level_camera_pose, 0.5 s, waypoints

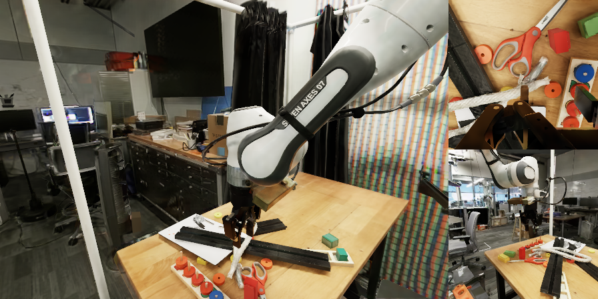R 42 373 508, 1 100 3, -65 2 -76, 51. Camera 530, -1 24 97, 100 3 0
R511593377501600503435502424051

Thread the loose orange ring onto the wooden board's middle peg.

R494606380500600500435500424050
